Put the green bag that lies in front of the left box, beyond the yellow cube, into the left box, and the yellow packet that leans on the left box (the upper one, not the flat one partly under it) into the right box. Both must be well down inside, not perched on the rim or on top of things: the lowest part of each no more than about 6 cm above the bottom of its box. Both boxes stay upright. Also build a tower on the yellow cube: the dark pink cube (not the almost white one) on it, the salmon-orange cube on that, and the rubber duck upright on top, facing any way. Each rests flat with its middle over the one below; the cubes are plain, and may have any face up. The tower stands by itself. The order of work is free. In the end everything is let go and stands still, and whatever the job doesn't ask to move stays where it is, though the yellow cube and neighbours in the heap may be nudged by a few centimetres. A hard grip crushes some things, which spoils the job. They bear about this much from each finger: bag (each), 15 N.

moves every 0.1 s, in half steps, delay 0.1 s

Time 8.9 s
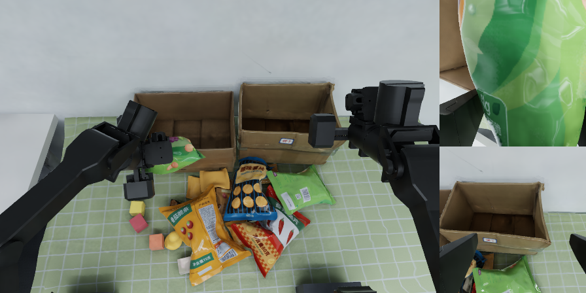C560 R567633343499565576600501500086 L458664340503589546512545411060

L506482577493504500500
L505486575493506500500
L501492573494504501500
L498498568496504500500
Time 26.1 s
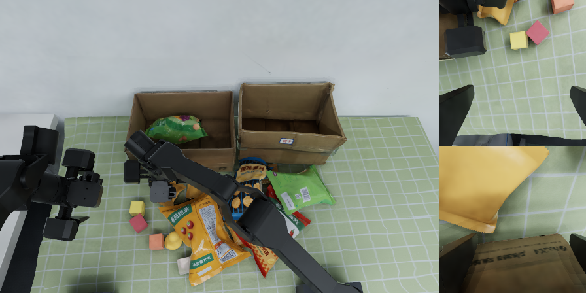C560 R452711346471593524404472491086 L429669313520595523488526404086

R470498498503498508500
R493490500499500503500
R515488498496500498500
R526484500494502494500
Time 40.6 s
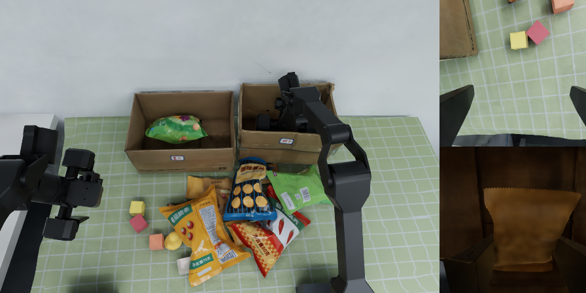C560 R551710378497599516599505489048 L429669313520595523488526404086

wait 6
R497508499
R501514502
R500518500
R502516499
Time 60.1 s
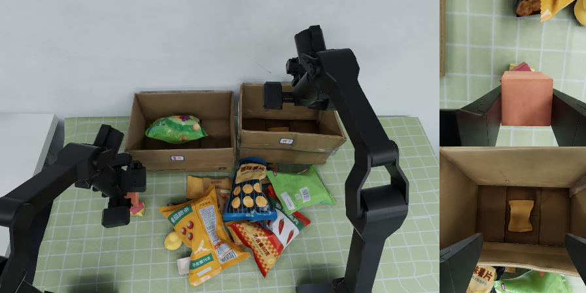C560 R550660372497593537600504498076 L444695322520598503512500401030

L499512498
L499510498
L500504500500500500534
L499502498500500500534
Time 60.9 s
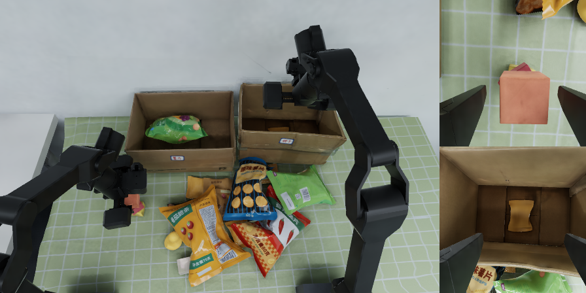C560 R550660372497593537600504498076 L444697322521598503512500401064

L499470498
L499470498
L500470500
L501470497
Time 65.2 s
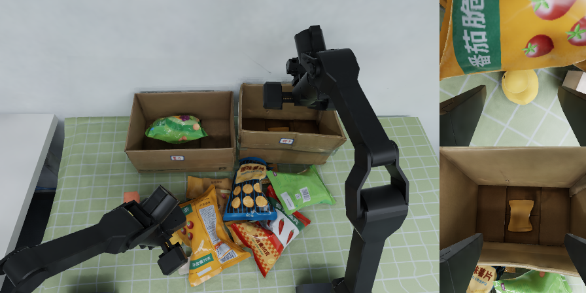C560 R550660372497593537600504498076 L471706300525595517555501417064

L498530501
L500530500
L500532500
L500532500
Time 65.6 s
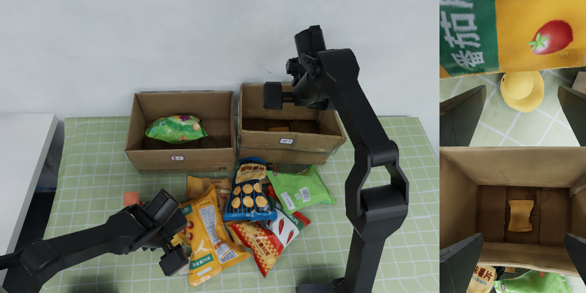C560 R550660372497593537600504498076 L471711300525595517556501417064

L499530498
L500526500
L499518498498500501495
L500512500498498501495
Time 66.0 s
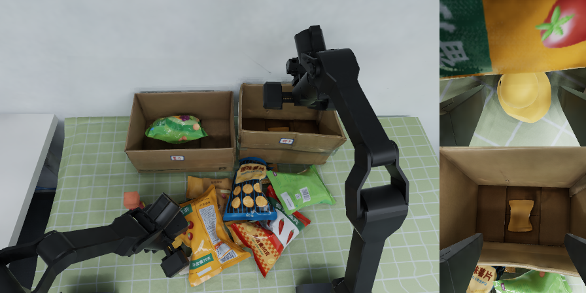C560 R550660372497593537600504498076 L471716300525595517556501417063

L500506500499500498492
L500502500500500500492
L497502499498500501495
L501502497500500500492
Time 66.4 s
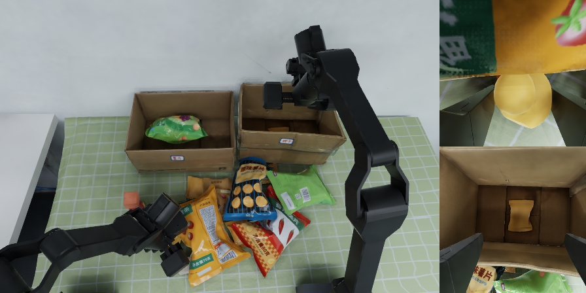C560 R550660372497593537600504498076 L470717300524595518556501417047

L500502500500500500492
L499502498500500500492
L495492496500502500492
L487482491497500499495
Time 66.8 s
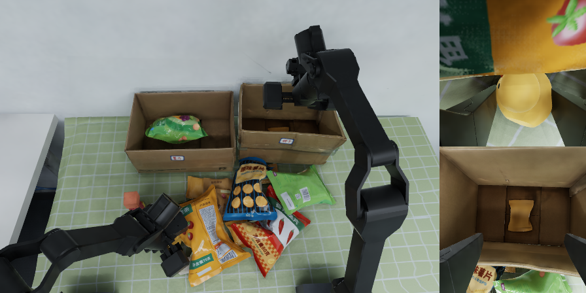C560 R550660372497593537600504498076 L470717300524595518556501417042

L486476492500500500492
L486474492500500500495
L486474492500500500495
L486474492500500500506
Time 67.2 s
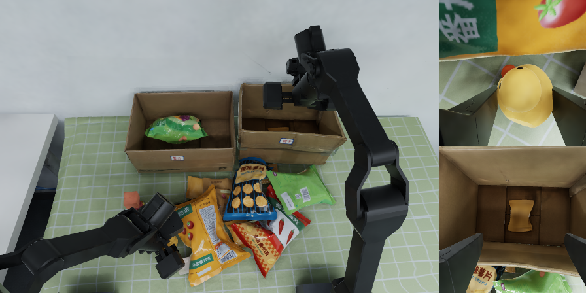C560 R550660372497593537600504498076 L468712298524596517556500417041

L488482496
L490480499
L493474500
L494470501
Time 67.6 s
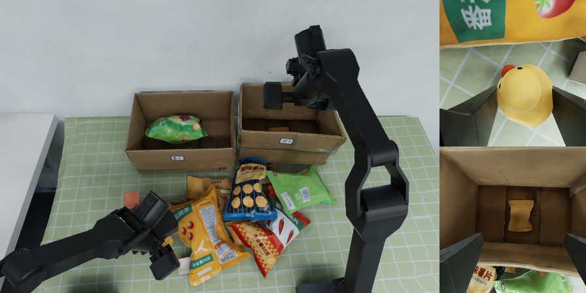C560 R550660372497593537600504498076 L465708297524596517556500417041

L494470501
L492470503
L494470501
L494470501
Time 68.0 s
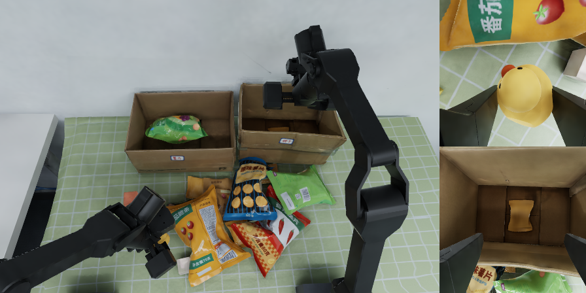C560 R550660372497593537600504498076 L464702298524596517556500417041

L494470501
L492470503
L492470503
L494470501
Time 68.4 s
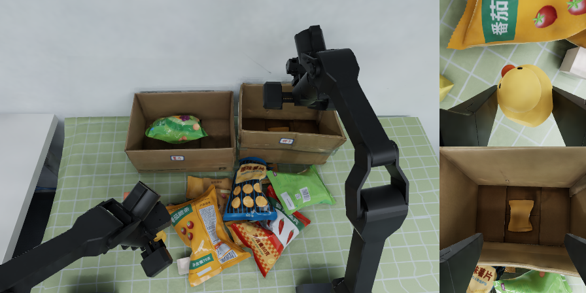C560 R550660372497593537600504498076 L463696298524596517556500417041

L494470501
L494470501
L492470503
L497482502
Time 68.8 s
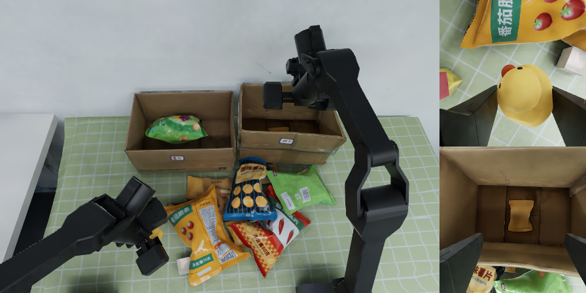C560 R550660372497593537600504498076 L461691298524596517556500417041

L499494503
L501500502
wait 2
L495496510
L481490541
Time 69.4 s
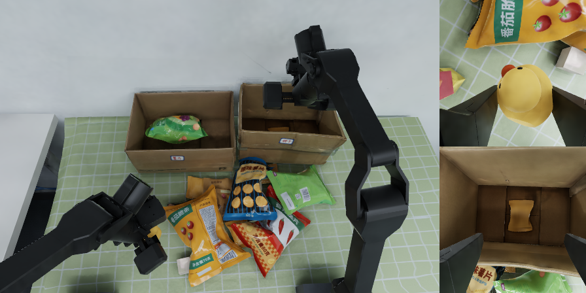C560 R550660372497593537600504498076 L461689298524596517556500417041

L458484576
L437482599
L422484598
L423488584503500501500
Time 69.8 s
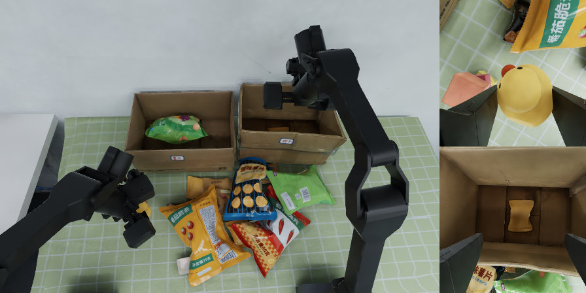C560 R550660372497593537600504498076 L452686314525595517556500417041

L444492554
L476498522
L496500505
hold
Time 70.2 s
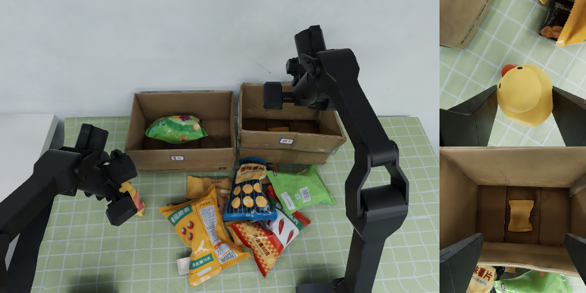C560 R550660372497593537600504498076 L443685323525595518556501417041

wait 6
L499510503
L500524500
L500520500
L500514500
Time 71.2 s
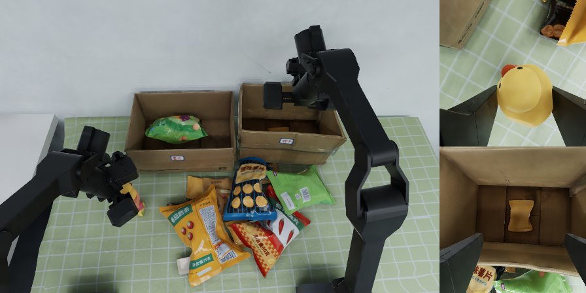C560 R550660372497593537600504498076 L443688323525595518556501417041

L500512500
L502512499
L500508500
L500504500500500500531
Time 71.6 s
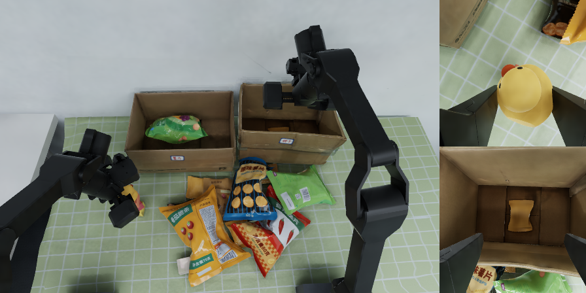C560 R550660372497593537600504498076 L443690323525595518556501417041

L500502500500500500531
L500500500498500501520
hold
L500486500
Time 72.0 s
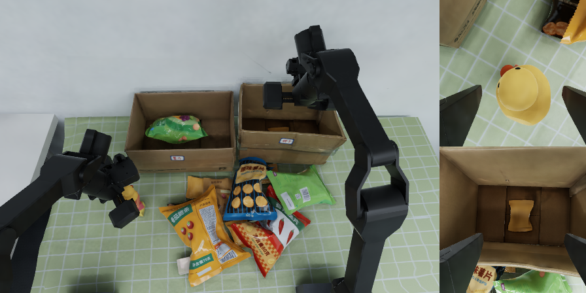C560 R550660372497593537600504498076 L443690323525595517556501417072

L500474500
L500470500
L499470498
L499470498
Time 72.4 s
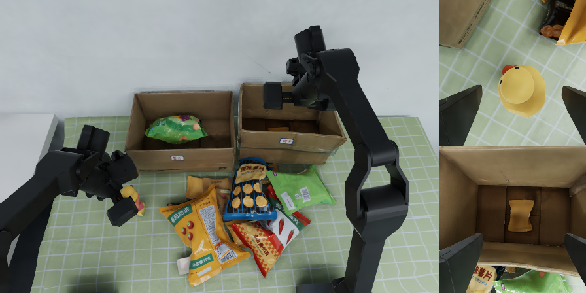C560 R550660372497593537600504498076 L443686323525595517556501417071

L499470498
L500468500
L500472500
L498484501
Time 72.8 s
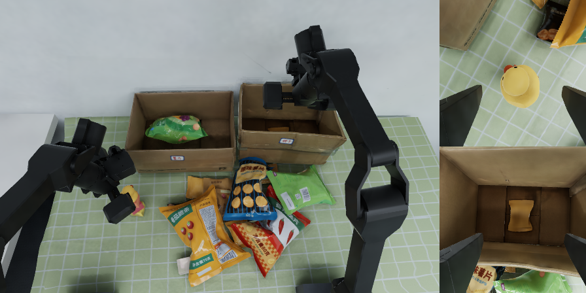C560 R550660372497593537600504498076 L443680323525595517555501417071

L500496500
hold
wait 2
L480490484
L448474450
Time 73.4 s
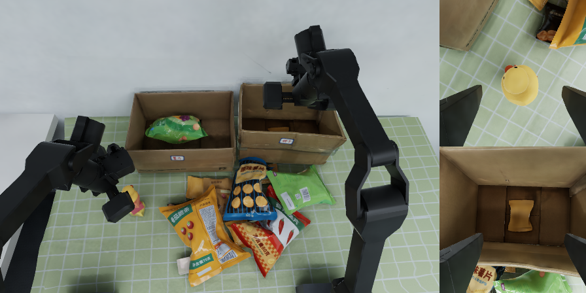C560 R550660372497593537600504498076 L442678322525595517556501417071

L427466421
L442476426
L477488463
L497498492
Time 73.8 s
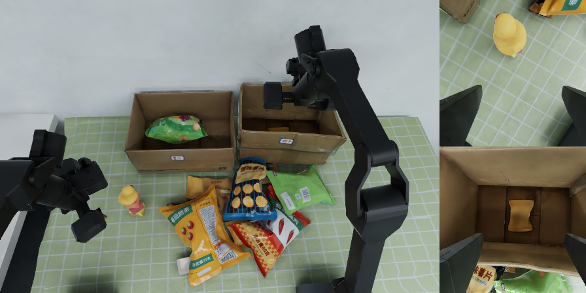C560 R550660372497593537600504498076 L431673310524595517556501417071

L501498502
hold
hold
hold
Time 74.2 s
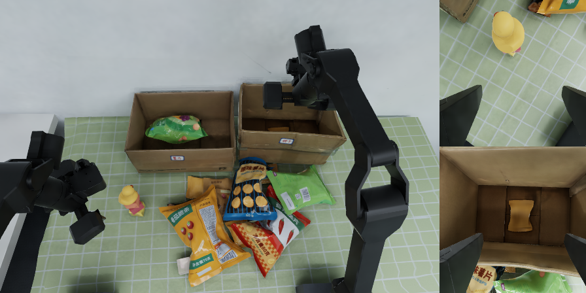C560 R550660372497593537600504498076 L431673310525595517556501417071

hold
hold
hold
hold
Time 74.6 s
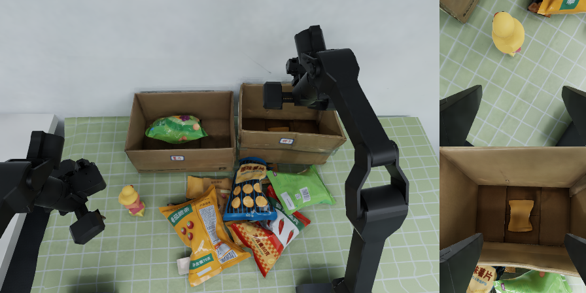C560 R550660372497593537600504498076 L431673310525595517556501417071

hold
hold
hold
hold
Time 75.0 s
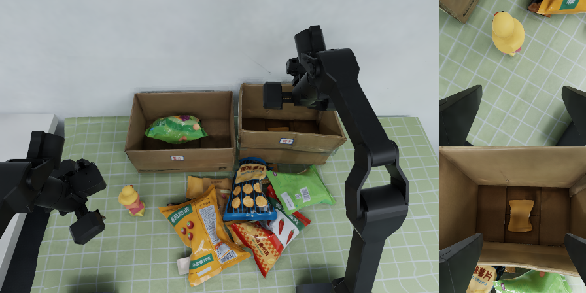C560 R550660372497593537600504498076 L431673310525595517556501417071

done
